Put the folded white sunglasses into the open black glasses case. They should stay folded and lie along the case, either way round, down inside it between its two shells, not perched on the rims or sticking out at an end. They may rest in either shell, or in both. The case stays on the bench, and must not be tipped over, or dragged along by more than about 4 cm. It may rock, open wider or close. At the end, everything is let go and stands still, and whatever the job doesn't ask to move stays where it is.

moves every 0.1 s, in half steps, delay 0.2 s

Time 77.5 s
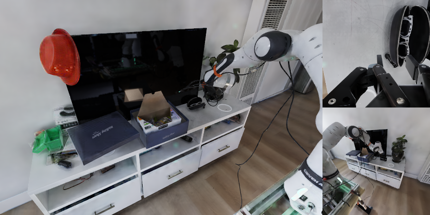C532 R587653524483593533455463581041e613530407

hold
hold
hold
hold
hold
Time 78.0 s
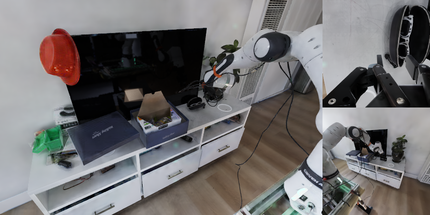C532 R587653524483593533455463581041e613531407

hold
hold
hold
hold
hold
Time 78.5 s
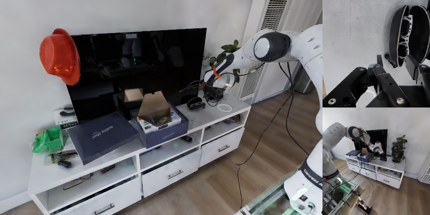C532 R587653524483593533455463581041e613531407

hold
hold
hold
hold
hold
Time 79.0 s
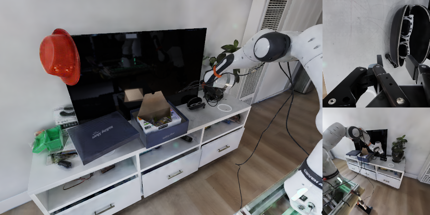C532 R587653524483593533455463581041e613531407

done
